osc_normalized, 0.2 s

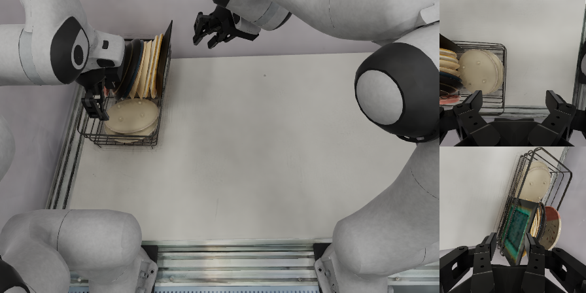R 552 69 303, 7 59 -80, -25 79 56, 40. L 334 300 327, 2 1 -100, -100 1 -2, 85. Camera -154 5 973, 48 3 -87, -1 -100 -4

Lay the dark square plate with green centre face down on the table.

[0.097, 0.159, -0.004, 0.060, 0.028, -0.135, 0.13, 0.000, 0.000, 0.000, 0.000, 0.000, 0.000, -1.00]
